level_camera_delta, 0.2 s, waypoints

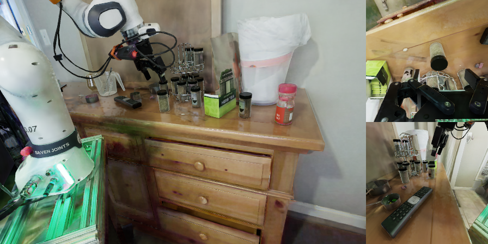R -128 197 792, 21 95 25, -75 -1 66, 87. Camera 341, -4 45 89, 100 9 0

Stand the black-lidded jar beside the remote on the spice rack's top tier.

R501515506501498499500
